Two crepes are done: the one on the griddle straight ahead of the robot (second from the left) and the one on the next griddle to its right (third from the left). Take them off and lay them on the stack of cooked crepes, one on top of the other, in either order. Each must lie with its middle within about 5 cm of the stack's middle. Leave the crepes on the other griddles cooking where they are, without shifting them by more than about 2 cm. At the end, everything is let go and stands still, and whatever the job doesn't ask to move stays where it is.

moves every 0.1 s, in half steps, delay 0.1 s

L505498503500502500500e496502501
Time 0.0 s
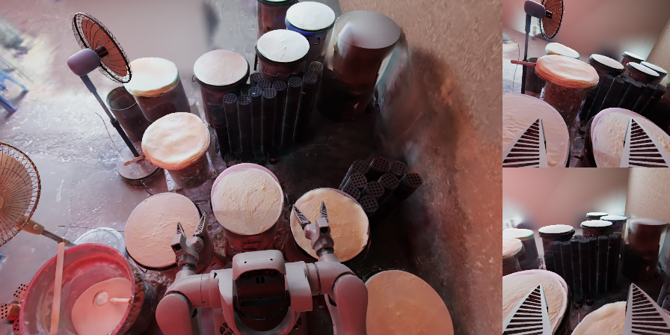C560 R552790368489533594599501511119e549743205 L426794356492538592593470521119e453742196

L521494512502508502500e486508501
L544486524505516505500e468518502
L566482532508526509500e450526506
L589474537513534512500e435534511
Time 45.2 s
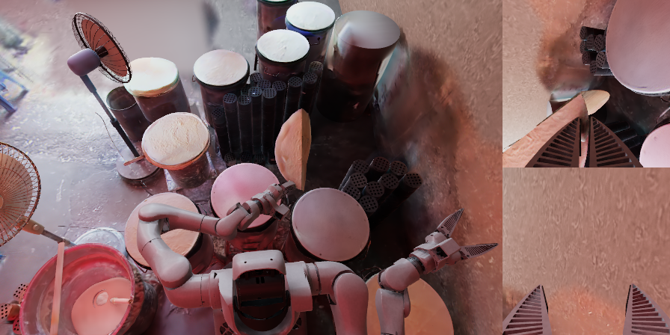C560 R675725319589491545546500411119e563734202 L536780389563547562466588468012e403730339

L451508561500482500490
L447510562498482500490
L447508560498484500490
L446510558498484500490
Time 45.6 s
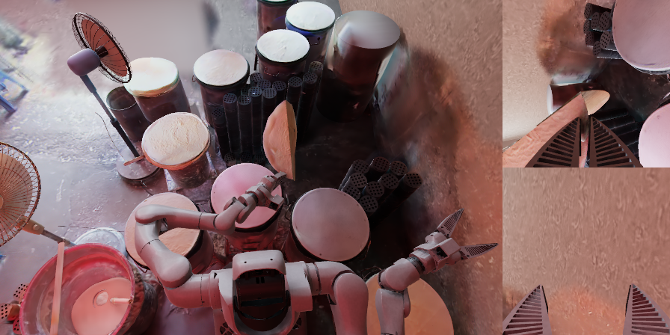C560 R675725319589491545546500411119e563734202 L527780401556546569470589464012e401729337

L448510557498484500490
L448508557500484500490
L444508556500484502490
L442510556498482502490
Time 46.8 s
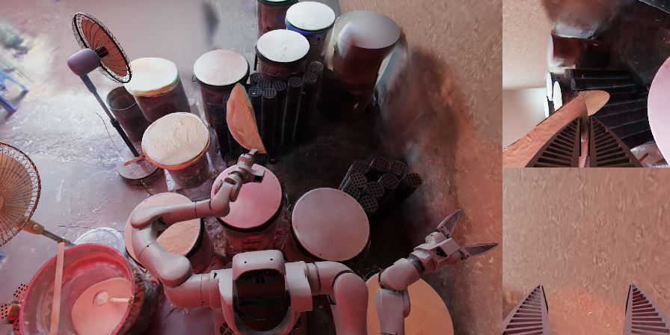C560 R675725319589491545546500411119e563734202 L496781435531546583483589458012e397730334

L462504536498490498490
L454506544500488500490
L444508548500486500490
L464508532498490500490
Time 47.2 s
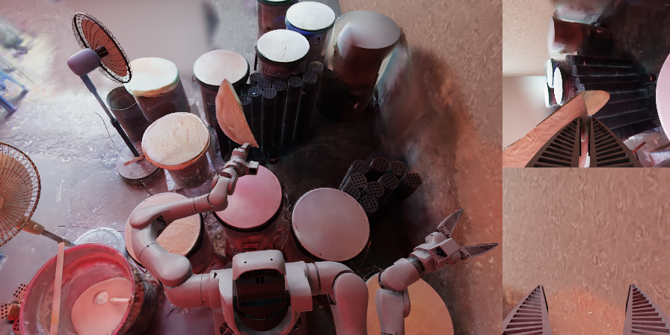C560 R675725319589491545546500411119e563734202 L487780444524545586487589457012e396730334

L465506531498490500490
L455506542498488500490
L446502547500486500490
L466502533500492500490e504508499
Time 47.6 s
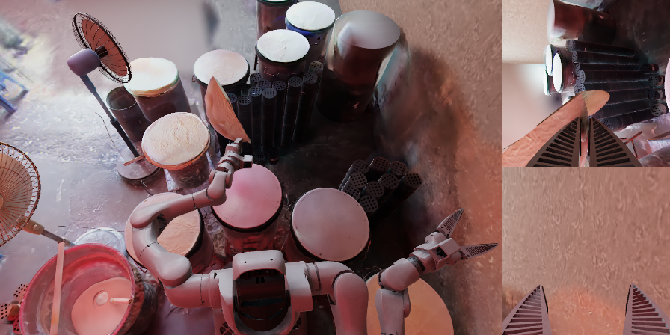C560 R675725319589491545546500411119e563734202 L477781452516546587491589455012e397730334

L468502533500492500490
L456512537498490500490
L449508543498488500490
L465506531498490498490
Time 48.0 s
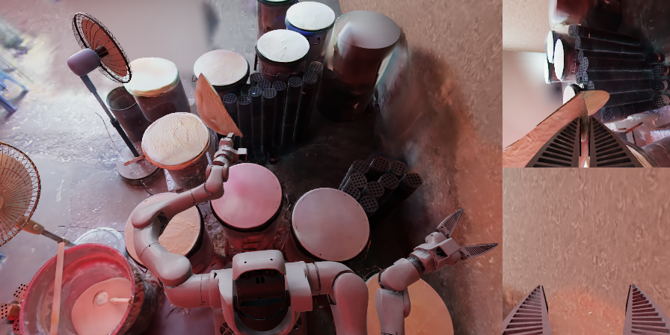C560 R675725319589491545546500411119e563734202 L467781460509545589494589455012e397730335

L468502533500490498490
L457500539500490500490
L449500543500488500490
L466498533500492500490
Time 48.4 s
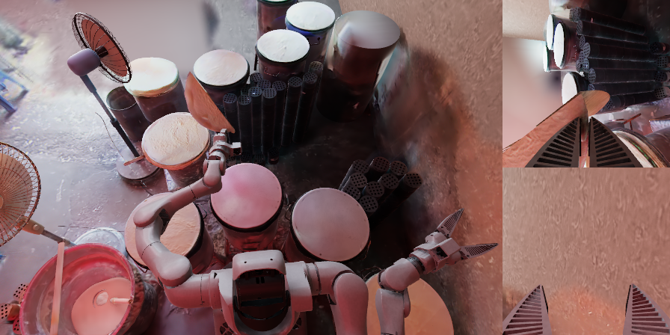C560 R675725319589491545546500411119e563734202 L459782466503546589497589454012e399730336

L466502533500492500490
L455502540500490498490
L450500545500488498490
L468500533500492500490
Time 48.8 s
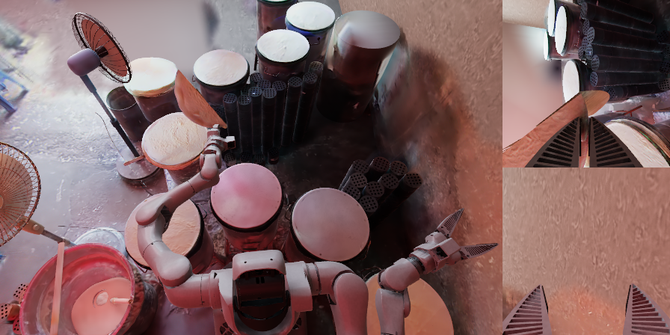C560 R675725319589491545546500411119e563734202 L447782475495545589502589455012e401729337

L468502533500492500490
L457506539500492500490
L450508545500490500490
L468506533500492498490
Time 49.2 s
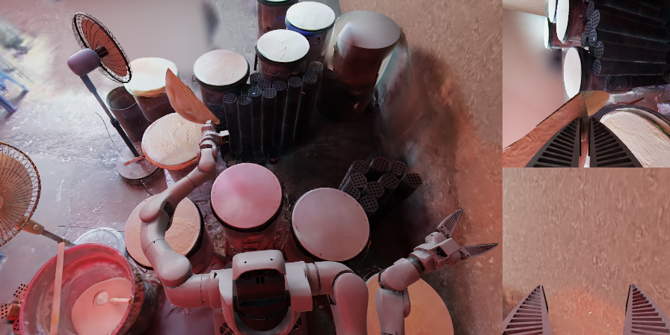C560 R675725319589491545546500411119e563734202 L437783483489545589504589455012e404729339

L466508525500494498490
L452514524500492500490
L440516526498490500490
L463512518498492498490
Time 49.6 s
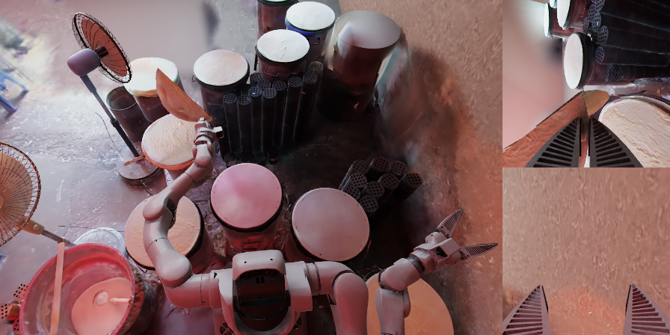C560 R675725319589491545546500411119e563734202 L427785488483545588507589455012e406729341

L463516507500494498490
L453530499500492500490
L438546494500490500490
L452536493500492498490
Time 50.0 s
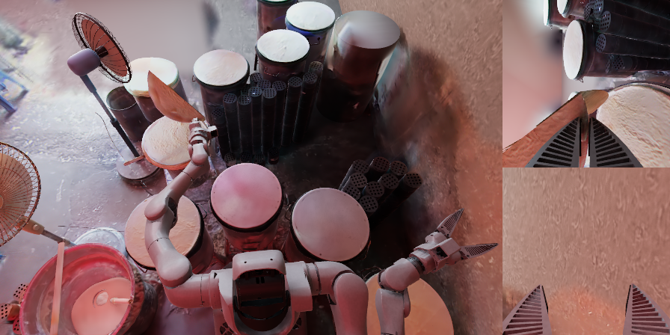C560 R675725319589491545546500411119e563734202 L417788490478545587510589457011e407729341

L464536473496498499490
L462538453494500499490
L454546442492498500490
L463536458494498499490
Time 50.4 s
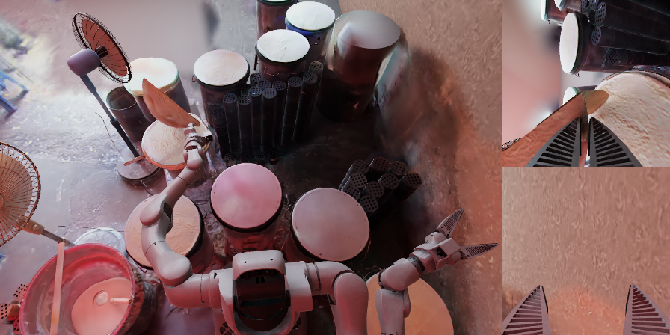C560 R675725319589491545546500411119e563734202 L411794484478546586511589455011e402732337

L469532455491498498490
L466534442489498496490
L460538433489498498490
L467534449492498500490
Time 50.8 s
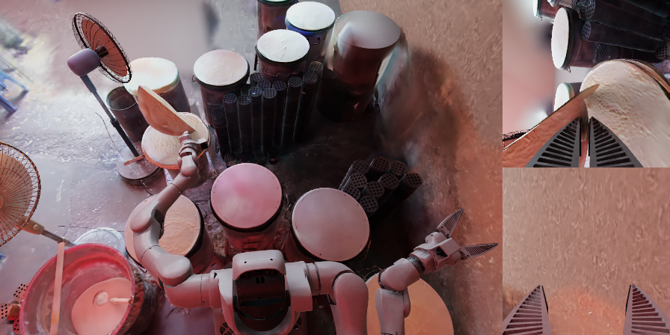C560 R675725319589491545546500411119e563734202 L405799475478550584513586451011e394733331

L467534449487498498490
L464534440485500495490
L458534435485498495490
L458534433479498496490
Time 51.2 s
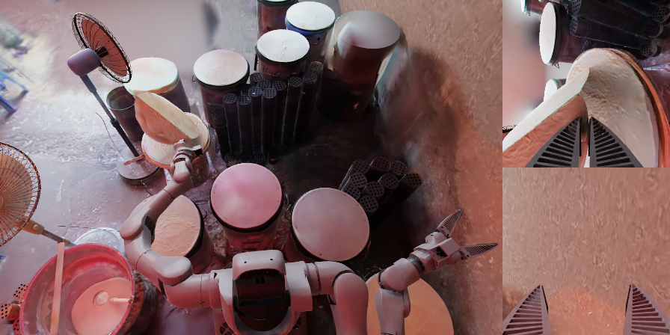C560 R675725319589491545546500411119e563734202 L400804465479557579515582445011e387731324

L458534433475500495490
L459526439476500495490
L462534442472500493490
L464544444466500493490
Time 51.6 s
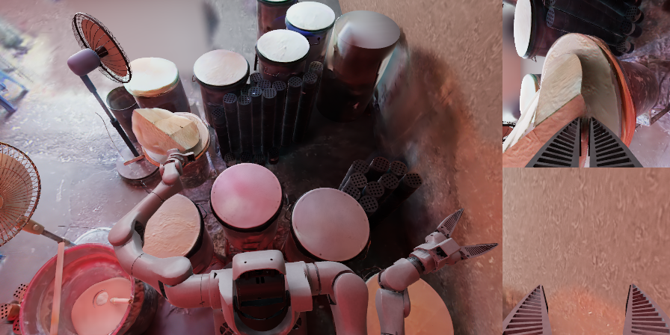C560 R675725319589491545546500411119e563734202 L393811452482570569518571432011e382727319

L473526465476498495490
L481528477478498494490
L485546476474500493490
L496542482476502493490
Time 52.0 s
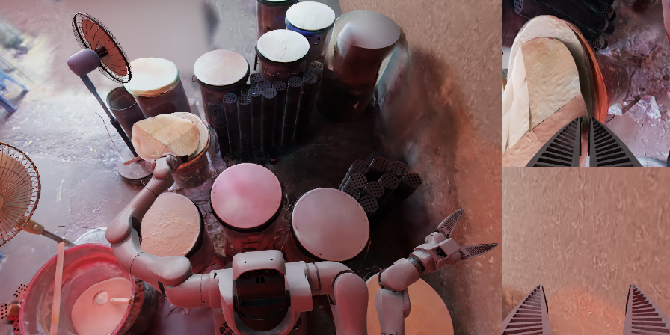C560 R675725319589491545546500411119e563734202 L387818444484583554522556420011e382723321

L511524504482502493490
L520510518489500496490
L523504524493502497490
L520504518493502497490
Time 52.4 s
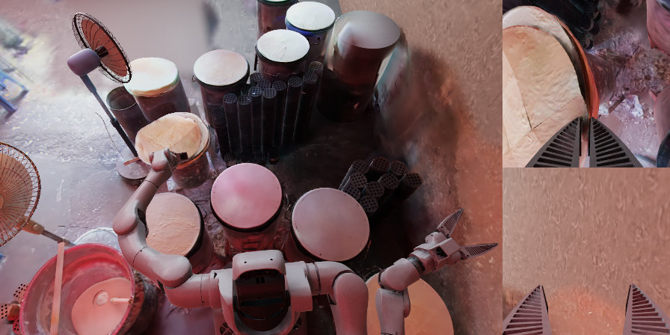C560 R675725319589491545546500411119e563734202 L387823445487589544523546414011e387722327

L515502513494502499490
L515502511
L512504510496502499490
L512504508
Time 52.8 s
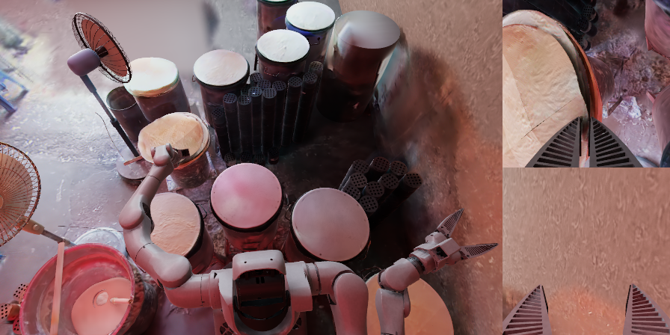C560 R675725319589491545546500411119e563734202 L389823448488590542523543413011e391721332

L512502508496500499490
L512504508
L511504506
L508504500
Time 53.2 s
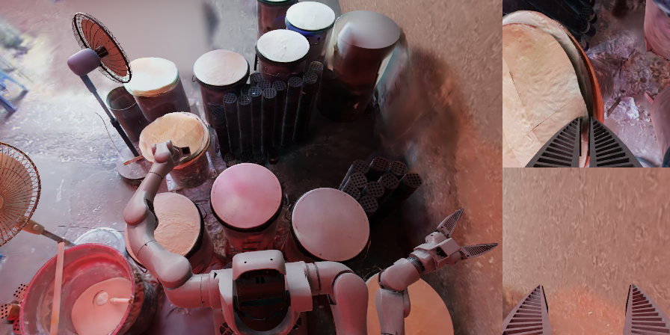C560 R675725319589491545546500411119e563734202 L390823450489591540524542412011e394721334

L505502497
L504502497
L504504497
L502504498
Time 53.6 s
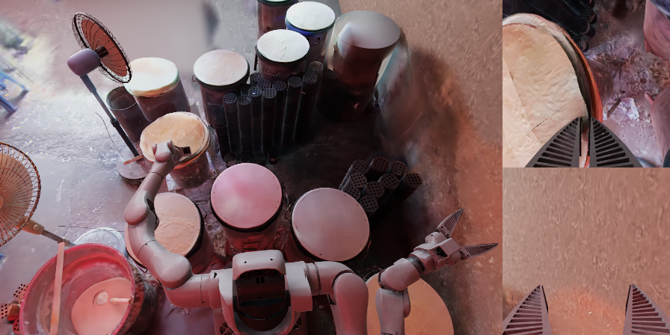C560 R675725319589491545546500411119e563734202 L390823450489591540524542412011e395721335

hold
hold
hold
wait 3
L500498500498500500516
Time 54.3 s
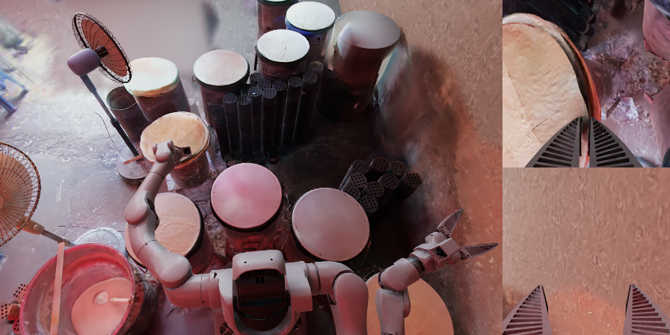C560 R675725319589491545546500411119e563734202 L391824450489591540524541412011e395721335

L500496500498500500516
L502488500500500500513
L501486496
L494470489502500502500
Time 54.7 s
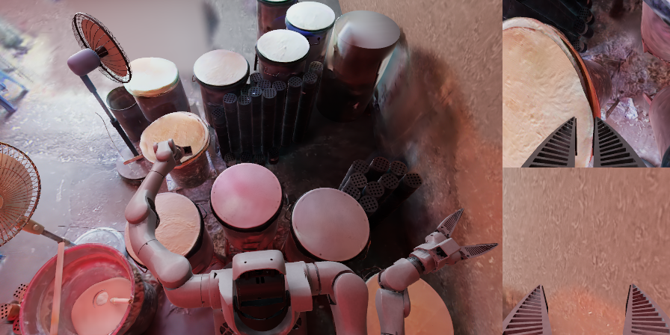C560 R675725319589491545546500411119e563734202 L392822450489591539523541412025e395720335

L490456482504498501500
L491438475506496501500
L490426469509496502500
L491426463511498504500
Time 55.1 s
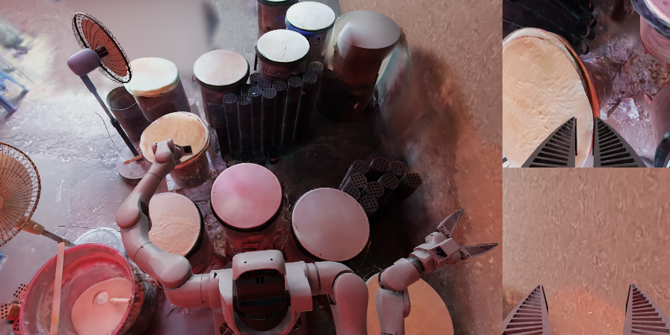C560 R675725319589491545546500411119e563734202 L394813446489590542522544413025e388718329

L493430456511498504500
L496432442513496504500e453466436
L499430433515496503500e453466426
L497426433517496505500
